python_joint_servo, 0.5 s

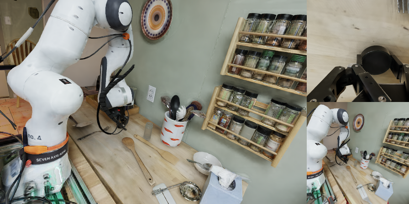R joints 18 24 -1 -141 -60 179 65, 437 204 14, 20 4 -98, -18 98 0, 49. Camera -96 -520 570, 69 62 -37, 71 -68 18
arm.servo_j([0.313, 0.425, -0.022, -2.468, -1.051, 3.125, 1.141])
arm.gripper.move(0.049)

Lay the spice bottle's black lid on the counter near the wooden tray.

arm.servo_j([0.314, 0.425, -0.023, -2.468, -1.051, 3.125, 1.147])
arm.gripper.move(0.070)
